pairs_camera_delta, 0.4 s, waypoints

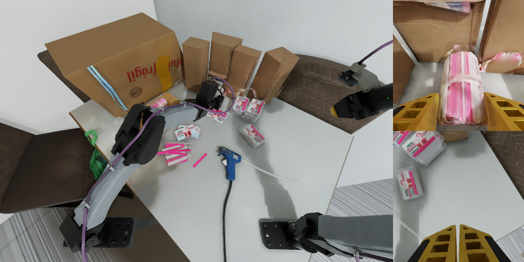R 427 -62 416, -13 15 98, 94 -28 17, 0. L 99 -181 711, 40 -44 81, 89 39 -23, 47. Camera 547, 0 -51 -86

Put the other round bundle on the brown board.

R: position x=+0 y=+0 z=+0 rotation rx=-0.1 ry=+0.0 rz=+0.0 | L: position x=-27 y=+8 z=-69 rotation rx=+0.4 ry=+0.2 rz=-0.1 grip=-12
